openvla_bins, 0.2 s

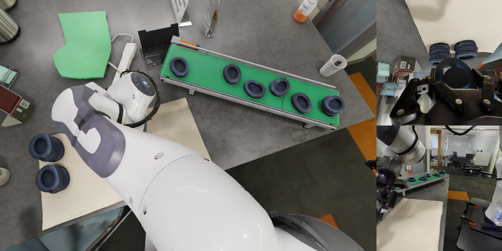R -359 32 627, -75 37 55, 23 92 -32, 78. Camera 818, 9 -32 -94

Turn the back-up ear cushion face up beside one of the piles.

124 127 127 127 123 126 110
